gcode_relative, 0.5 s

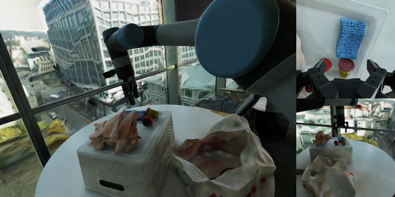R 769 138 250, -13 -14 -98, 76 -65 -1, 81. Camera 169 431 491, 80 -49 -34, -55 -83 -11

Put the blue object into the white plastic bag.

G91 G1 X31.0 Y23.9 Z-1.9 A-0.2 B-1.3 C-3.6 S80.9
